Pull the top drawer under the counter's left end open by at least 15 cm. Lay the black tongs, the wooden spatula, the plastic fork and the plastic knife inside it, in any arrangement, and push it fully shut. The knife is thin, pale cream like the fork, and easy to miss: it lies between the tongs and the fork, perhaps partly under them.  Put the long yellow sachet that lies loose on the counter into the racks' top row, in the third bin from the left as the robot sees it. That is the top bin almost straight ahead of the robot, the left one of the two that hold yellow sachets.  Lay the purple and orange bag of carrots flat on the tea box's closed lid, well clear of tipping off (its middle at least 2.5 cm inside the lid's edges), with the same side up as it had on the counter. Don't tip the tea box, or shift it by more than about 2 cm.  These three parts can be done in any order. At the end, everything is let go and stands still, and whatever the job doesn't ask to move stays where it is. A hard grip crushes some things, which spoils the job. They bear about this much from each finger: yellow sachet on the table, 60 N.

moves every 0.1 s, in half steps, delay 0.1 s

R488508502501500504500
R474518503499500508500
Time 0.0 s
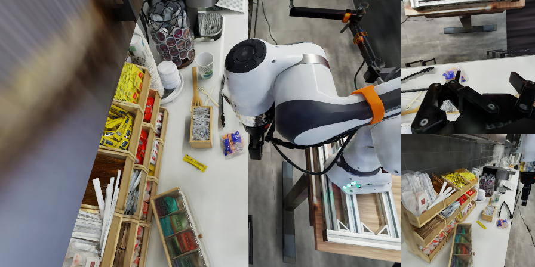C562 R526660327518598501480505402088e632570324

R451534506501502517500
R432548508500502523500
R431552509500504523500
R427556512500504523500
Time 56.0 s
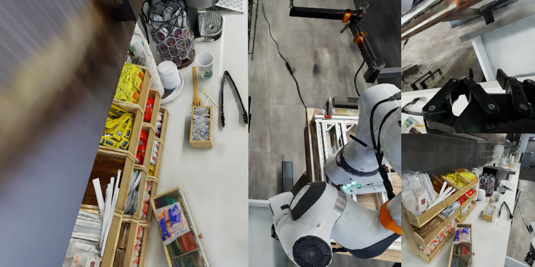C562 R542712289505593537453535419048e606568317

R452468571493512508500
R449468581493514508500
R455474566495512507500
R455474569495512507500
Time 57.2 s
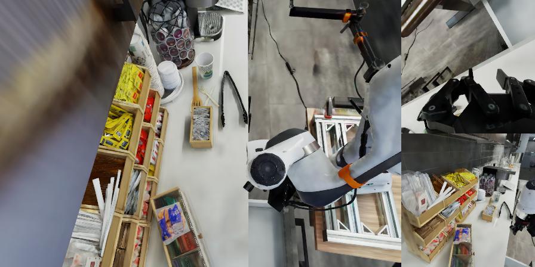C562 R527705319507596527434525429048e613567322

R448474579499510506500
R441470590498514507500
R446474576499510506500
R445476582498510504500
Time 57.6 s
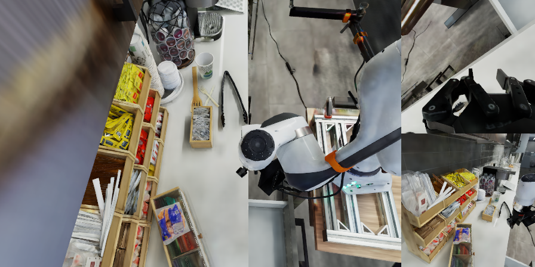C562 R523704329507597524428521434048e612567323

R442480584500510503500
R438482595498514504500
R445486579500510503500
R445490585498510501500
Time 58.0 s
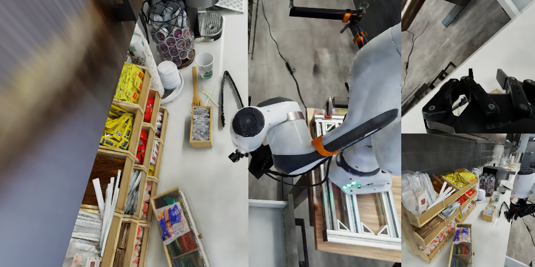C562 R518701339506598521423518439048e611567325

R443492589498512501500
R436490599498514501500
R445492585498510501500
R444494588498510501500
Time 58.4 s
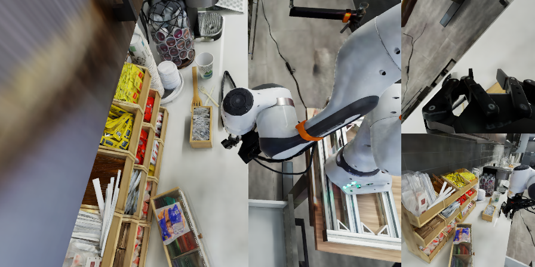C562 R513700349506598518418515444048e606567327

R443496589498512501500
R439496600497514502500
R446496583498512501500
R446500586496512501500
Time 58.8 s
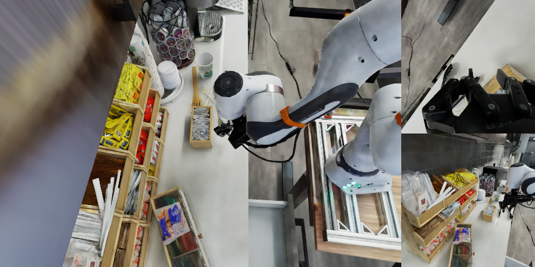C562 R507699360505599516414513450048e601568330

R444500590496514501500
R439500600496516501500
R447500585496512501500
R448502589496512501500
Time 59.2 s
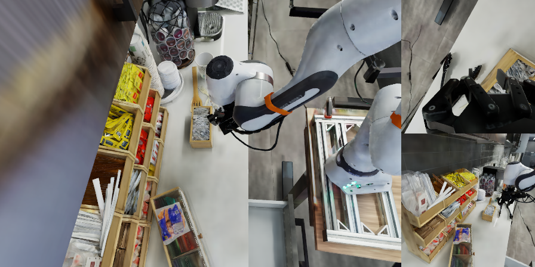C562 R502699370504599513411510456048e595569333

R448504592496514501500
R443504602496516501500
R452504587497512500500
R451506590496512498500
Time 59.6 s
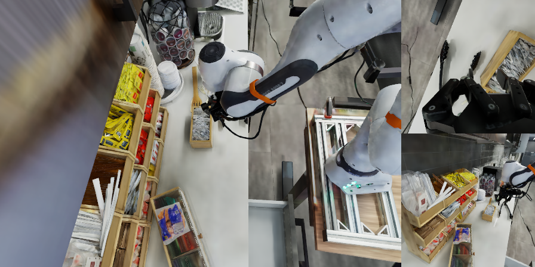C562 R496699380503599510407507463048e589570337

R451506593496514498500
R448506602494516499500
R460504588495512497500
R461506592495512497500
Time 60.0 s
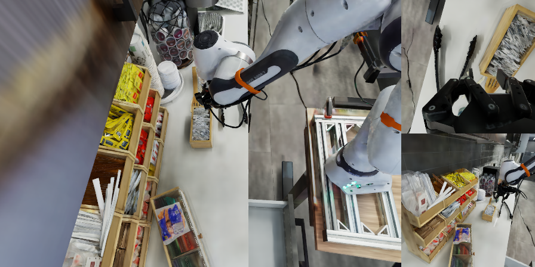C562 R490699391501600508405503470048e583573342

R458506595495514497500
R453506601495516497500
R462504587496512495500
R461506589495512494500
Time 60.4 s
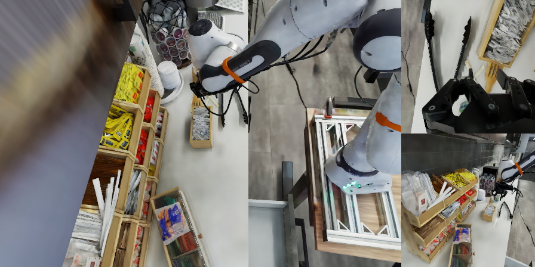C562 R485700402499600505403501477048e577577346

R461506589493512495500
R461506589495512497500
R464506587495512497500
R471506576496510495500
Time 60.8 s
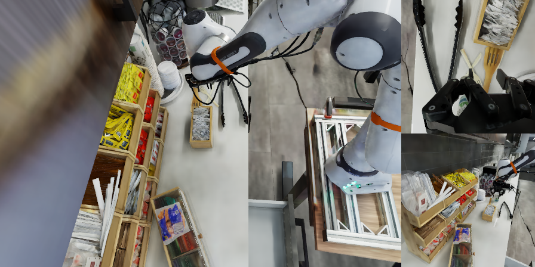C562 R480700411499600503401499484048e571581351

R475506565496508495500
R478504556496506495500
R483502549496504495500
R488502546496504495500
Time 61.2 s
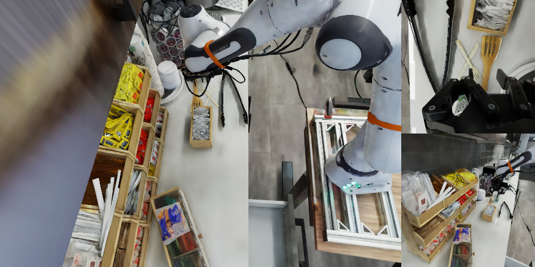C562 R477701418498600502401498488048e568585355

R491502543498502494500
R494502538498502494500
R495502535498502494500
R495502535498502494500
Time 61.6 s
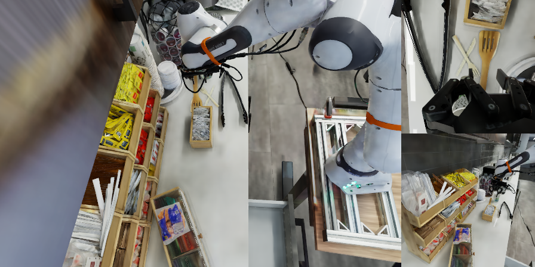C562 R475701421497600501401498490048e566587356

R496500534498502494500
R499500531498502494500
R501500527498500494500
R503500526498500494500
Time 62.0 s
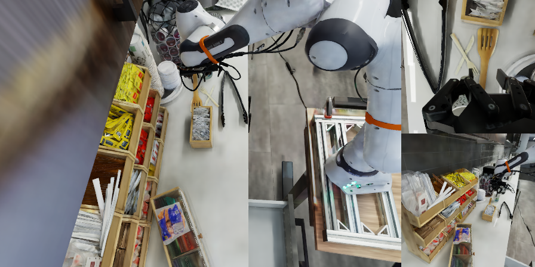C562 R474701422497600500400497491048e565588357

R503500523498500494500
R505500522499500493500
R503500520
R500500516
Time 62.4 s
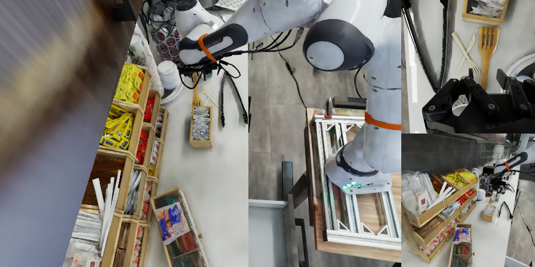C562 R474701424499600499400499492048e564589358

R499500508
hold
hold
hold
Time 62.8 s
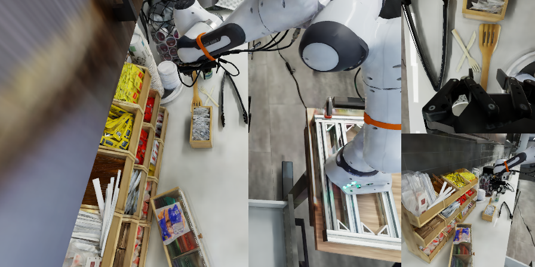C562 R474702426500600499400500492048e563590359

hold
hold
hold
hold
hold
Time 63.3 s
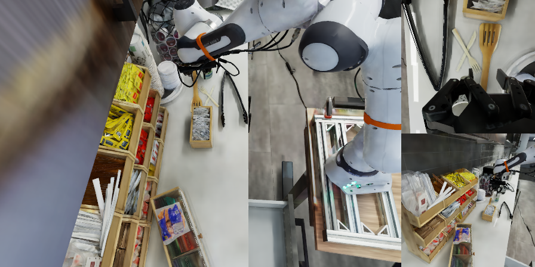C562 R474702426500600500400500491048e563590359

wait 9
R492514499
R478530502
R462554504
R448578508501502502500
R444574514
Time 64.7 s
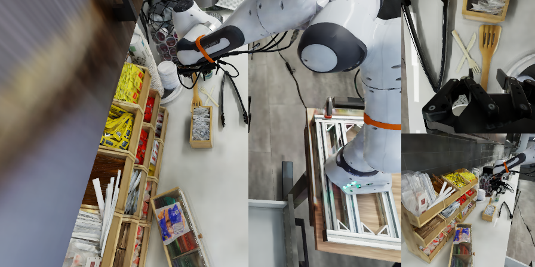C562 R473704424501600499400501491048e562591359

R447582519
R451586521
R458588521
R462584520
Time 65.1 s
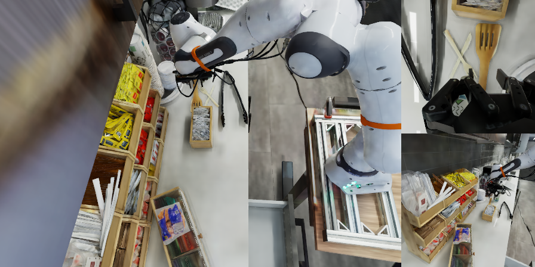C562 R470714425502600500400502491048e557597361

R465570517
R467558516499502506500
R467550513499502506500
R469540512499502506500
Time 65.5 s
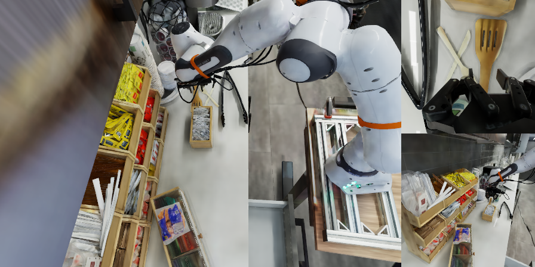C562 R469723425503600500400503491048e554602363

R472538510499502508500
R473536508499502508500
R475532507499502508500
R477530506498502507500
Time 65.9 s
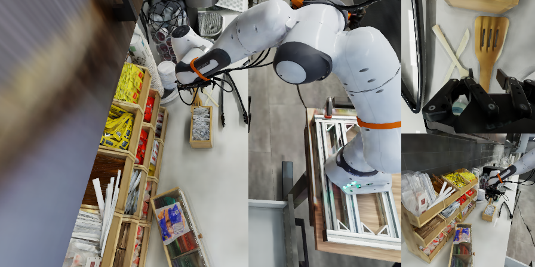C562 R468726426503600501400503491048e552604364

R478530505498502507500
R478528505498502507500
R480528503498502507500
R478528505498502507500
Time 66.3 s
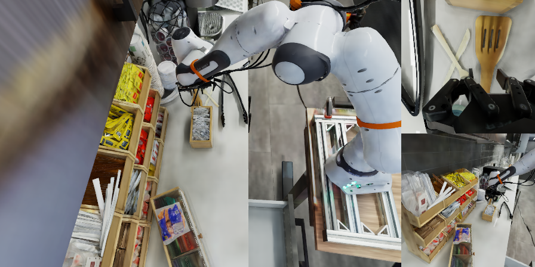C562 R469728426503600500400503491048e552605364

R478526505498502507500
R478524505499502508500
R477520506499502508500
R478518505498502507500
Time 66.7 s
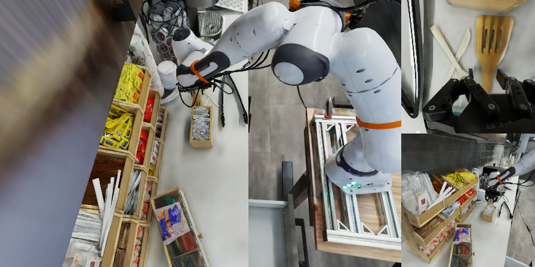C562 R469729426503600501400503491048e552605364

R480518503498502507500
R480518503498502507500
R481516505498502507500
R485512504
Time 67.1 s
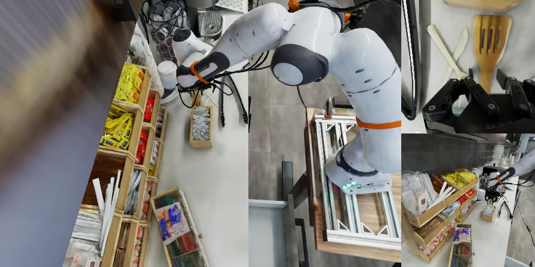C562 R468731426502600500400502492048e551606364

R489506506
R494500505
R497498502
hold
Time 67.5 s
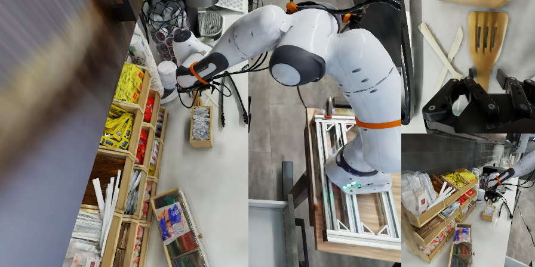C562 R466732426500600500400500493048e551608365

hold
R503498498
R503500498
R504498499
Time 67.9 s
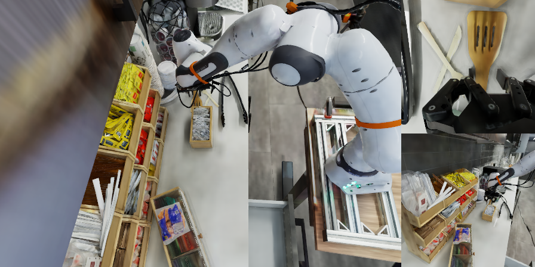C562 R466732427499600500400499492048e551608365

R504498499
R504500499
R504500499
R504500499
R504498499
R504498499
R503500498
R503500498
R503498498
R503498498
R505500496499500498482
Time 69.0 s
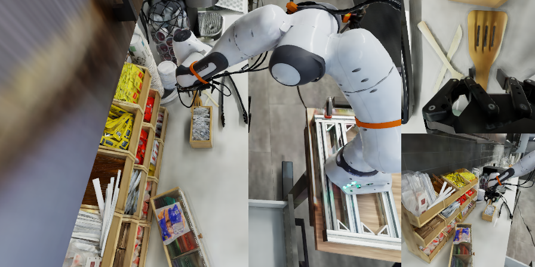C562 R466732427499600500400499492048e551608365

R505498496499500498482
R503498498500500500469
R502498499502500499479
R502500499502500499474
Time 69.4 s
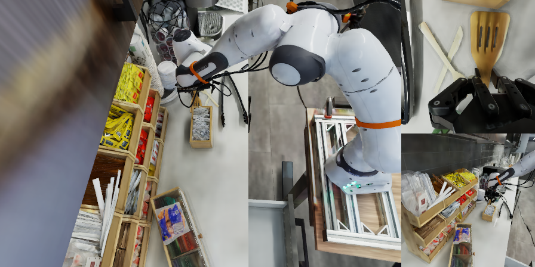C562 R466732426500600499400500492026e551608365

R502500499502500499475
R502500499502500499475
R502500499502500499475
hold
R501500502
R501492502
R501486502
R500476500500502500490
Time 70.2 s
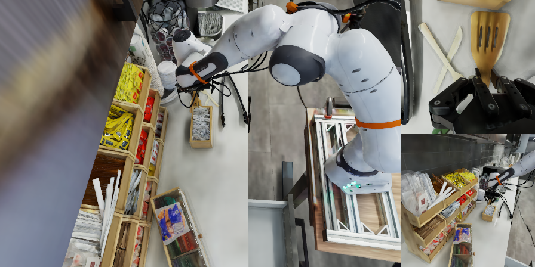C562 R466732426500600499400500492025e551608365

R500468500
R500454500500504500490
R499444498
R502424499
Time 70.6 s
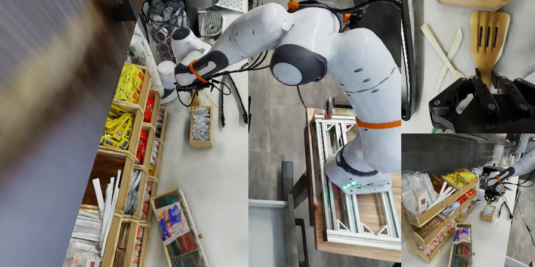C562 R465729426500600499400500492025e551606364

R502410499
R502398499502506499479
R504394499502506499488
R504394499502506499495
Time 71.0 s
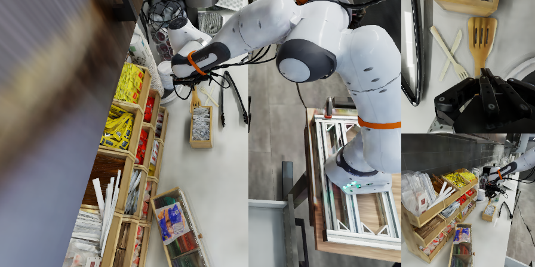C562 R465717426500600499400500492003e554601363

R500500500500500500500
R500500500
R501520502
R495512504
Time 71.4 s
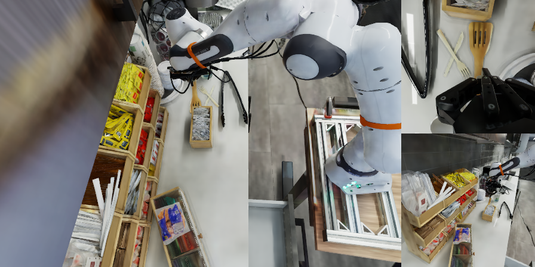C562 R466710424501600498400500492000e556598361

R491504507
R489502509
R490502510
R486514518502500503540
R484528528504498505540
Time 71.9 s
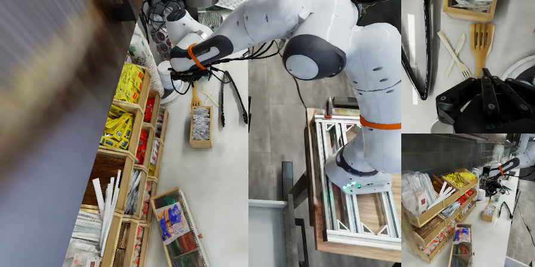C562 R466711424501600498400501492002e556598361

R480550539505498503540
R478568546505496503532
R477558541505496503523
R476560537504496505514
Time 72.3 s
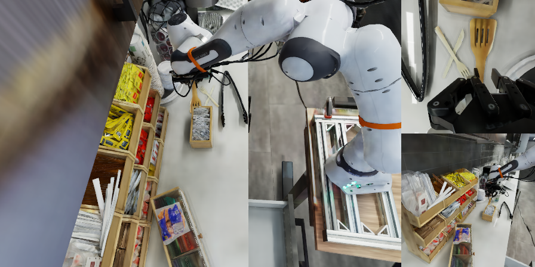C562 R466716426501600499400501491034e554601362

R475554533502498503505
R477540529
R479538525
R480536523
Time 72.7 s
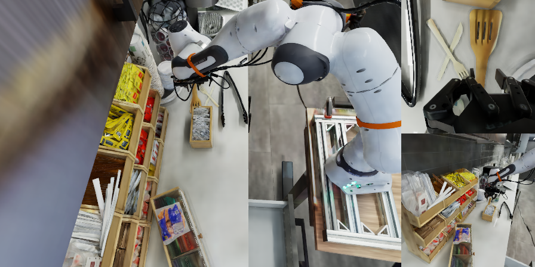C562 R465724428501600500400501491044e552606364

R482530519
R484528518
R485526517
R485520517
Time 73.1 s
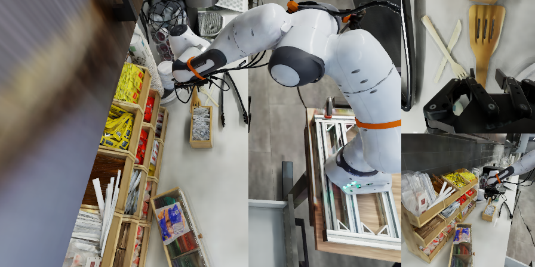C562 R465728429501600500400501491044e550608365

R487520516
R487518513
R487518513
R489518512
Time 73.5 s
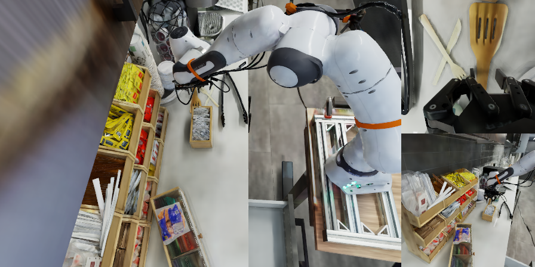C562 R465730429501600500400501491044e550609365

R489516512
R489514512
R489512512
R489508512
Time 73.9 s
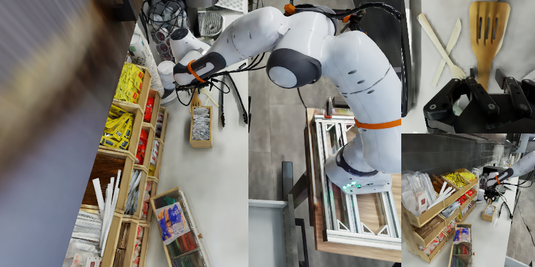C562 R465731429501600501400501491044e550610366

R490506510
R491504507
R491502502
R492500499
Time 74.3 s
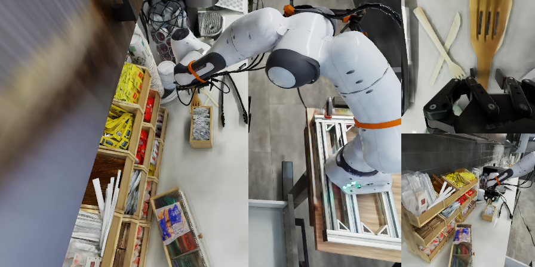C562 R464732431500600501400500490044e549611366

R495500497
R498500497
hold
hold
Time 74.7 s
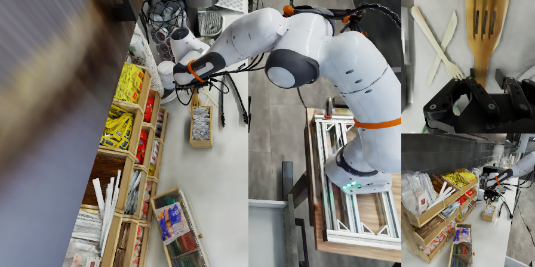C562 R463732431499600501400499490044e549611367

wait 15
R506498498500500500488
R509498498500500500488
R512498498500500500475
R513498497500500500484
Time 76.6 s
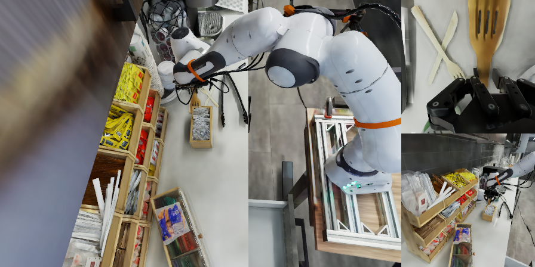C562 R463732431499600501400499491032e549611367

R512498496500500500469
R511500494500498500475
R511500494500498500475
R511500494500498500475
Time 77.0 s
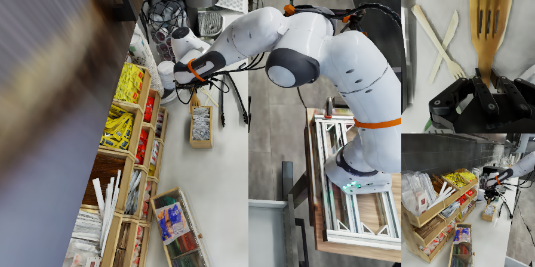C562 R464732431499600501400499491025e550611367

R511500494
R511500494
R508500494
R506500495
R505490496497500500490
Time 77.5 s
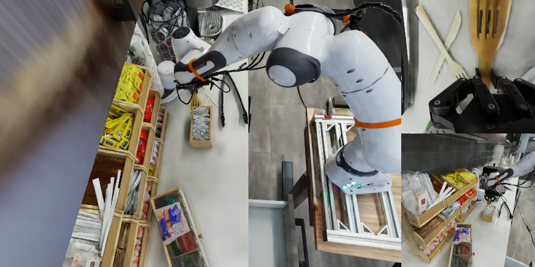C562 R465732431499600500401499490025e550611367

R502480496496500501490
R502466496487500500490
R502450496478502497490
R500436497469502496490
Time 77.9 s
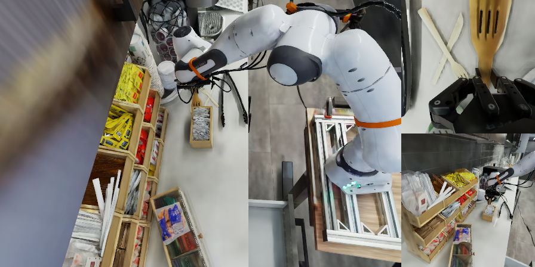C562 R466731430499600497401499490025e551610368

R494426502465500497490
R490424503465500497490
R484428502468500498490
R482442494479500499490
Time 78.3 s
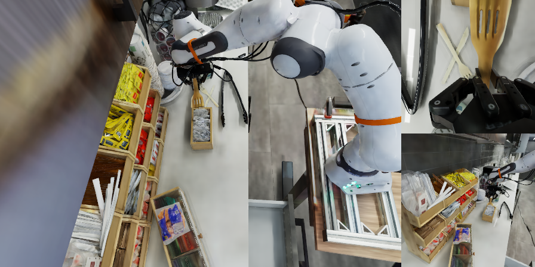C562 R468722428501598480400499491025e554609371

R479456483489500499490
R480456475502500499490
R485444468510500500490
R492422468518502501490
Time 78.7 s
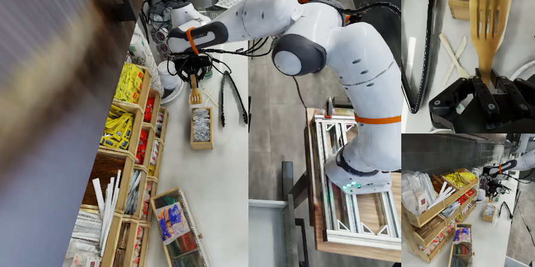C562 R467716426501597474401498490025e555608372

R499406470526504500490
R509424483523504497490
R513448494518506496490
R516474508515506496490
